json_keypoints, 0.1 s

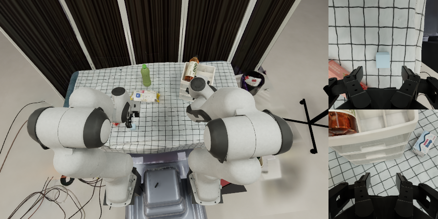R 456 -226 216, 44 -15 -88, -43 -90 -7, 46. L 339 207 105, 0 0 -100, -100 -3 0, 70. Camera -192 -31 1112, 52 1 -85, -1 -100 -2
{"right": {"points": [402.4, -207.6, 321.7, 470.1, -195.9, 217.9, 441.4, -255.3, 213.6]}, "left": {"points": [339.0, 207.1, 225.0, 294.2, 205.9, 104.9, 384.1, 208.2, 105.0]}}

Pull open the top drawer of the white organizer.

{"right": {"points": [410.0, -209.1, 314.5, 479.0, -196.8, 211.7, 453.8, -257.7, 208.7]}, "left": {"points": [339.2, 206.7, 224.7, 294.3, 205.3, 104.7, 384.2, 207.8, 104.7]}}
